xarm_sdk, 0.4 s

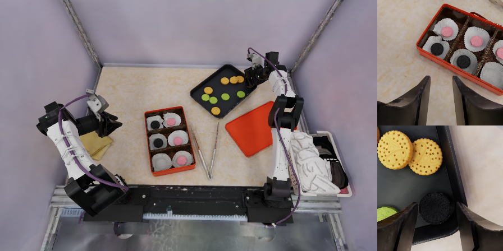R 626 -305 39, 56 32 -76, 50 -87 1, 52. L 236 313 253, 62 -69 -38, -75 -67 -1, 29. Camera -149 42 932, 48 0 -88, 2 -100 1
right.set_servo_cartesian([625.7, -304.5, 39.2, 179.6, -40.4, 30.3])
right.set_gripper_position(517)
left.set_servo_cartesian([235.9, 313.3, 252.6, -178.6, -67.4, -49.5])
left.set_gripper_position(293)

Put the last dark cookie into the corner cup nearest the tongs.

right.set_servo_cartesian([622.6, -304.3, 28.3, 180.5, -39.1, 29.8])
right.set_gripper_position(515)
left.set_servo_cartesian([235.9, 313.2, 252.5, -178.7, -67.5, -49.5])
left.set_gripper_position(304)
